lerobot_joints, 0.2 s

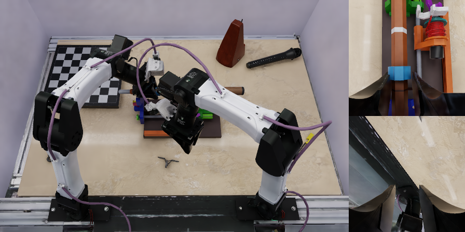R joints 49 104 96 -82 -16 -9, 164 -50 158, -22 18 -96, 82 -50 -28, 34. L joints -19 112 93 -48 50 59, 374 57 140, -2 -81 -59, -100 0 3, 27. Camera -165 -13 957, 48 1 -88, 0 -100 -1
{"right_j1.pos": 49.3, "right_j2.pos": 104.0, "right_j3.pos": 95.6, "right_j4.pos": -82.0, "right_j5.pos": -16.2, "right_j6.pos": -9.3, "right_grip.pos": 40, "left_j1.pos": -19.4, "left_j2.pos": 111.9, "left_j3.pos": 92.7, "left_j4.pos": -47.7, "left_j5.pos": 50.3, "left_j6.pos": 59.2, "left_grip.pos": 31}

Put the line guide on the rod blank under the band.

{"right_j1.pos": 51.9, "right_j2.pos": 105.0, "right_j3.pos": 94.9, "right_j4.pos": -80.6, "right_j5.pos": -20.9, "right_j6.pos": -21.8, "right_grip.pos": 39, "left_j1.pos": -19.1, "left_j2.pos": 112.2, "left_j3.pos": 93.2, "left_j4.pos": -48.6, "left_j5.pos": 50.2, "left_j6.pos": 60.1, "left_grip.pos": 18}
